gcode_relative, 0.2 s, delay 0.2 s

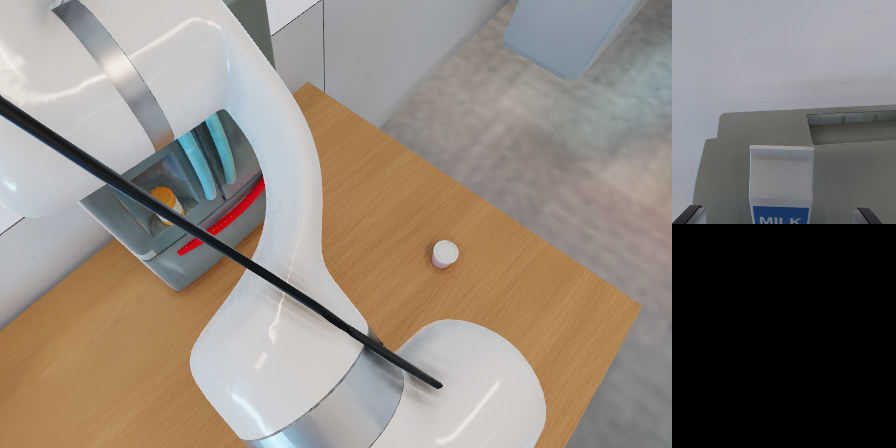R 597 -51 676, 76 -6 -64, -9 -100 0, 72. Camera 158 -2 952, 29 -33 -90, -74 -68 1

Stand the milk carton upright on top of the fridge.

G91 G1 X0.2 Y0.1 Z-0.4 A0.0 B0.0 C0.0 S71.9
